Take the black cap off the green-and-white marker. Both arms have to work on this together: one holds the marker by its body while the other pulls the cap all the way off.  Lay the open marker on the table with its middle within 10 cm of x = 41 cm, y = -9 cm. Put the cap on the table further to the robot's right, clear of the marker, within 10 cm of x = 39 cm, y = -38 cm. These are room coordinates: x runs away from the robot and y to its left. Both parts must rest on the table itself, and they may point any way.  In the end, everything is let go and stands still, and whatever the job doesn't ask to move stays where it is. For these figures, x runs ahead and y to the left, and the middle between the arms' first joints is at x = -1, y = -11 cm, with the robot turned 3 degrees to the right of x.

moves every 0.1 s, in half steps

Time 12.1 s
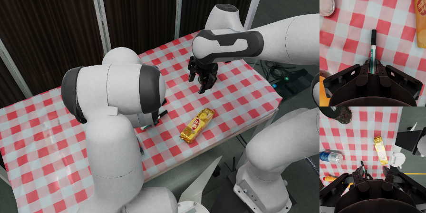C555 R536727430480597486550498413061e602612346 L492776420513598512565501424014e478626345

R441560510488494516500 L504478490
R439566513490494515494 L501470487497506500490
R436570513490496518494 L499462486497508500490
R427576514489496519495 L498454487497512500490
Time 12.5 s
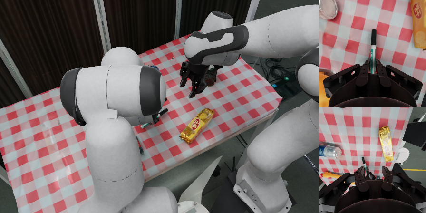C555 R527735430471594481552499414055e596611356 L492772420513598512564500423014e478624343

R444564513491496513500 L498460487497510500490
R444570513491496513494 L496462486499512502490
R440574511493496515494 L493466486499512502490
R433582510493494518494 L492468485498514499490
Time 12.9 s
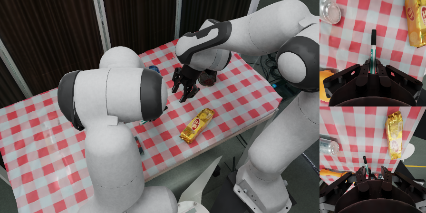C555 R520744430464590477553499415049e588612366 L492767420513599511561501421014e478621338

R450568509495496512500 L495476485498512499490
R455570509495496509500 L493482486498512499490
R457564507496498507500 L495486488498510499490
R456560505498498509500 L498488487498510499490
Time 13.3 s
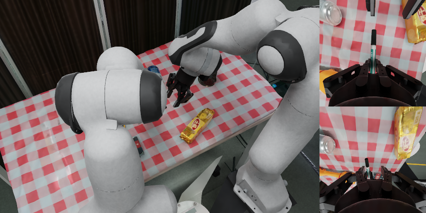C555 R514752430460588473554499416049e580615374 L490765420513599510558501419014e478620336

R462552504499498507500 L499490489498508499490
R467548501 L502492489498506499490
R473542501 L504494490
R476538500 L506494490
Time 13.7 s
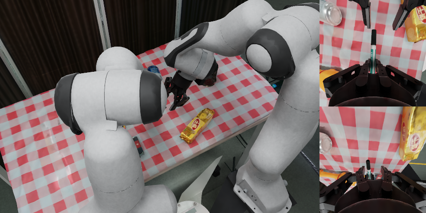C555 R510757430459587472555499416049e575617378 L489764420513599510557501418014e478620335

R476534500 L506496490
R479532500 L506496490
R480528501 L505496491
R483530501 L502496494
